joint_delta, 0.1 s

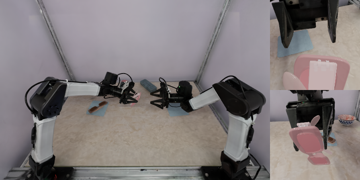R joints 22 111 50 52 -63 -9, 350 -99 173, 9 99 -7, 100 -9 2, 68. L joints -33 119 84 -2 57 39, 354 -1 171, -10 -94 -33, -98 14 -10, 43. Camera -169 -4 667, 77 1 -64, 0 -100 -2

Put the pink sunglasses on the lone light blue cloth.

R519550532594497566499 L512476425812565249495
